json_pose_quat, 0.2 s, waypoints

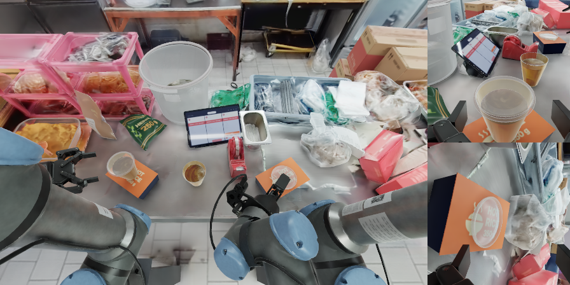R 273 -193 149, 66 -56 -50, 38 -32 86, 88. L 333 383 190, 35 -87 -34, -93 -38 1, 87. Camera 74 6 744, 52 1 -85, -1 -100 -2
{"right": {"position": [0.273, -0.193, 0.149], "rotation": [0.453, 0.786, 0.364, 0.209], "gripper": 0.088}, "left": {"position": [0.333, 0.383, 0.190], "rotation": [0.321, 0.682, -0.455, 0.474], "gripper": 0.087}}

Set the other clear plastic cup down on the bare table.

{"right": {"position": [0.273, -0.193, 0.148], "rotation": [0.454, 0.785, 0.366, 0.211]}, "left": {"position": [0.327, 0.380, 0.150], "rotation": [0.288, 0.711, -0.409, 0.495]}}
